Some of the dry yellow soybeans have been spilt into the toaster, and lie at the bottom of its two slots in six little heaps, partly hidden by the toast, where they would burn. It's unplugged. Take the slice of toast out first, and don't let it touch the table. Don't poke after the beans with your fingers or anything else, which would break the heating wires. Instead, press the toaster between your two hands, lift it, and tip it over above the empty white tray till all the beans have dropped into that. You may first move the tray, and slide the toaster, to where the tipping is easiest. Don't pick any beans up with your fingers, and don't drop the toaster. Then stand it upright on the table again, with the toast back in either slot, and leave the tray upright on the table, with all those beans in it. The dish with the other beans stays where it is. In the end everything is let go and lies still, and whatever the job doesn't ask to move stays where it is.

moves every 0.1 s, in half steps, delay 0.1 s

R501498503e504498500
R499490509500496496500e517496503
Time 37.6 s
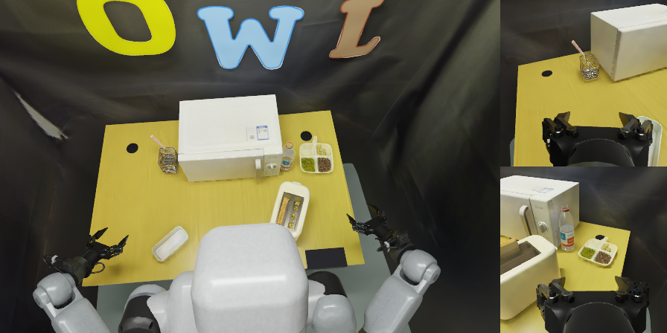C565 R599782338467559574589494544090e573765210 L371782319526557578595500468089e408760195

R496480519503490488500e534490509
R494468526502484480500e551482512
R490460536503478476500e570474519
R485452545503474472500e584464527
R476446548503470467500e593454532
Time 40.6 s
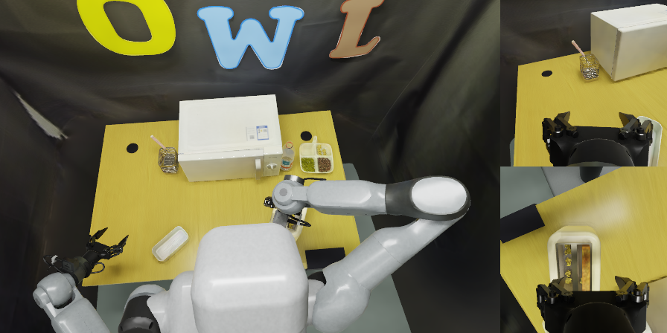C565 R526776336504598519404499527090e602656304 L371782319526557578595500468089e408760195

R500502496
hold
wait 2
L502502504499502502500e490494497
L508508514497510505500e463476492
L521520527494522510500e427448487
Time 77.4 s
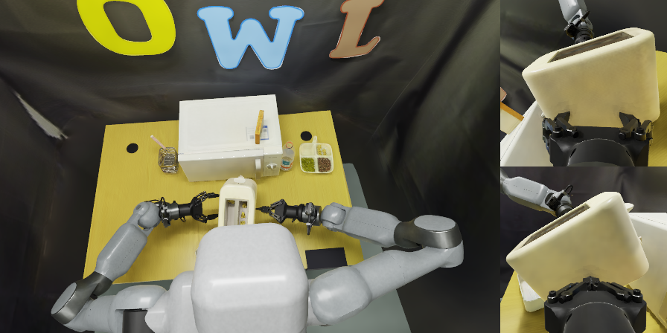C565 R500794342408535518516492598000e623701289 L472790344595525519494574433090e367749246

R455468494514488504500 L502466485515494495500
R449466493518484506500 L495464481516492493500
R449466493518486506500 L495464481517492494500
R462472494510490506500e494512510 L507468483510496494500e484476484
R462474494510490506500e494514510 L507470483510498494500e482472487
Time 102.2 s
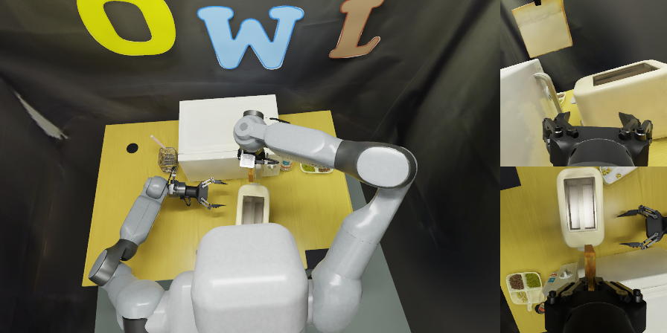C565 R497754372502598518401500510012e572643318 L475801359598522498492527404089e384759274

R490528446
R490528446500496500490
R490528446
R490528446
R490528446
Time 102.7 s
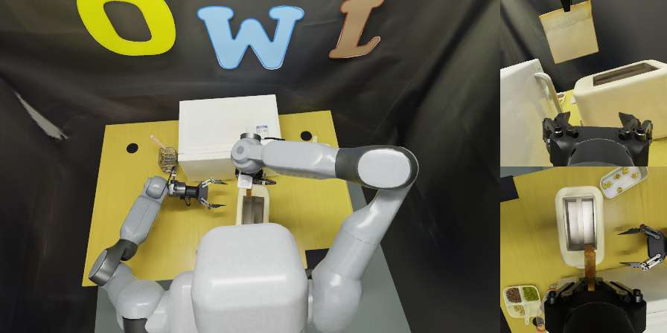C565 R495760360502598518400500509012e573643317 L475801359598522498492527404089e384759274

R489530444498496499490
R490532443
R489530447
R492520463500496500490
R492514470
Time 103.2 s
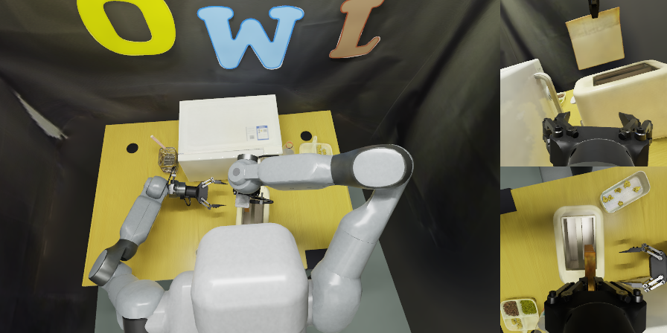C565 R493767348502598518400500509012e571643318 L475801359598522498492527404089e384759274

R493514473
R494514471
R495512476
R497508482
R497508486498498499490
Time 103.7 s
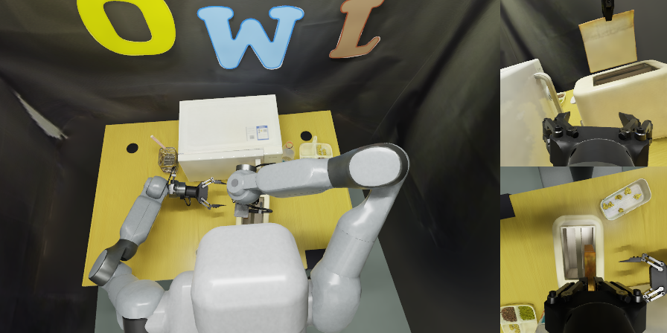C565 R492771341502598518400500507012e569644319 L475801359598522498492527404089e384759274

R497506486
R495506488
R495506488
R495506488
R497506486
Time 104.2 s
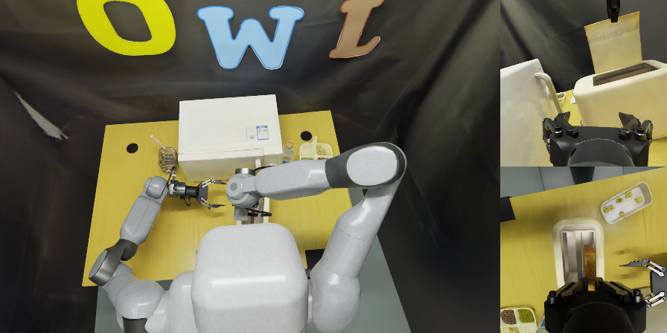C565 R492772339502598518400501507012e567644320 L475801359598522498492527404089e384759274

R496504491
R497502493
hold
hold
R499508497
R499514497
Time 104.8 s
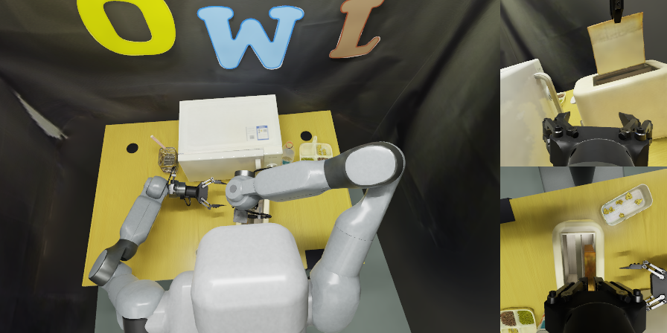C565 R491773338502598518400501507012e567644321 L475801359598522498492527404089e384759274

R503528499
R504538500
R504548498
R502552497
R502558497
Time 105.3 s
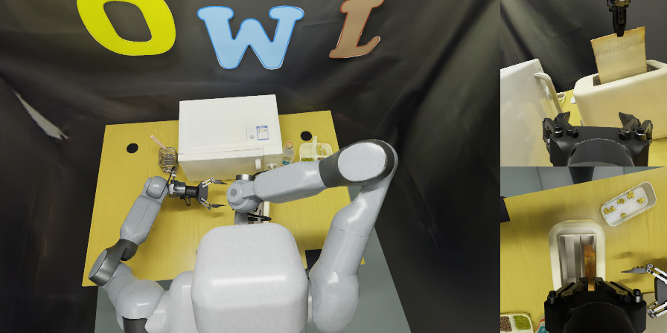C565 R491781338501598518400500507012e564648324 L475801359598522498492527404089e384759274

R504560498e489544531
R504554498e493544528
R503550495
R501536498
R502524497
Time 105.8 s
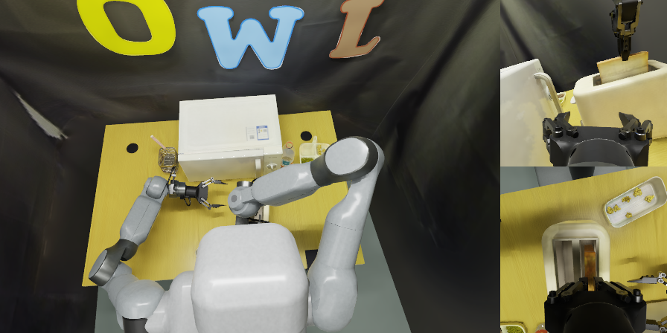C565 R492793337502598518400500507012e561656330 L475801359598522498492527404089e384759274

R500512500500498500539
R500504500500498500539e507510504
R501502503500498500532e508508502
R499500502500500500512
hold
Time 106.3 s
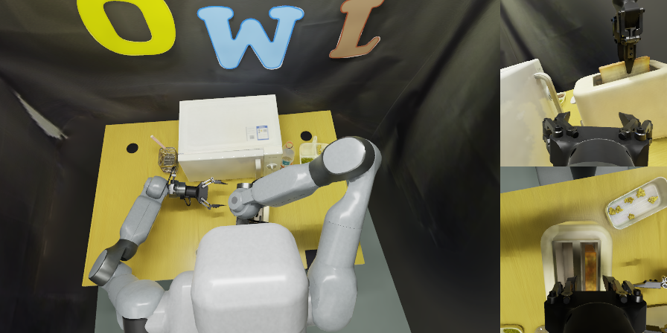C565 R492796337502598518400501506048e561659331 L475801359598522498492527404089e384759274

hold
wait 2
R501492498
R499484497
R499458497500500500505
R499438497501500503505
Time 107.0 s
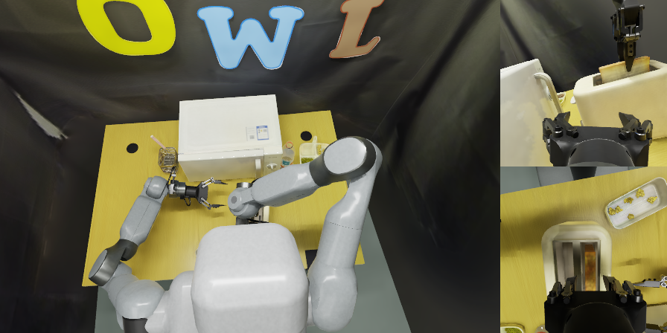C565 R492793337502598517400501506049e562657330 L475801359598522498492527404089e384759274

R497416498501500503509e541462466
R499406497502500501507
R495416501503500502508
R496434502503500502505
R497464501
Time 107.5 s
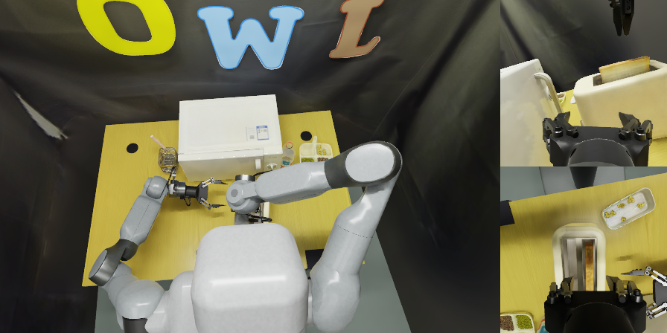C565 R492775335502598517400501506061e569649323 L475801359598522498492527404089e384759274

R499486502
hold
hold
hold
hold
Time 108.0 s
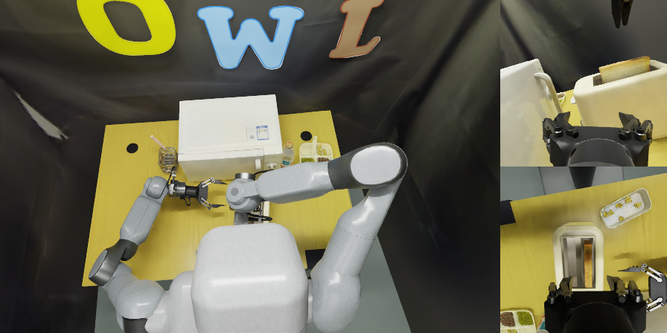C565 R491772335501598518400500506062e570647322 L475801359598522498492527404089e384759274

hold
hold
hold
hold
hold
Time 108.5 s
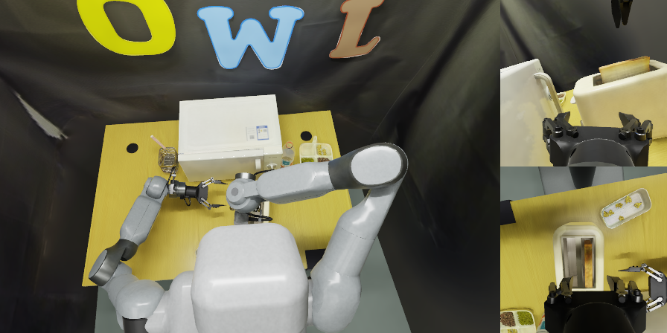C565 R492772335501598518400500506062e570647321 L475801359598522498492527404089e384759274

hold
hold
hold
hold
hold
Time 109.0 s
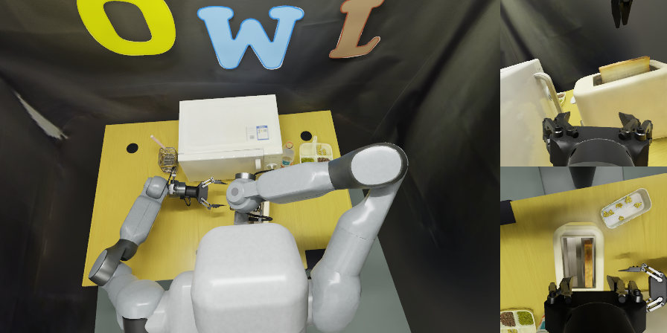C565 R492772335501598518400500506062e570647321 L475801359598522498492527404089e384759274

done
